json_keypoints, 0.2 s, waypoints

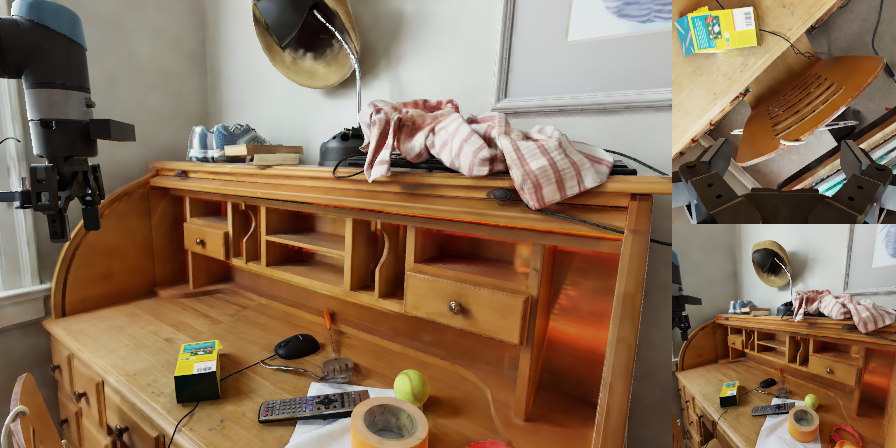R 351 -21 331, 2 -3 -100, -68 -73 1, 85. Camera 153 -654 442, 78 61 -17, 62 -79 1
{"arm": {"points": [349.2, -17.5, 450.4, 387.1, 17.8, 330.1, 315.4, -58.8, 330.9]}}

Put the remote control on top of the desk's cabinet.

{"arm": {"points": [385.6, -40.3, 430.1, 428.0, -10.4, 309.9, 355.5, -86.2, 311.2]}}
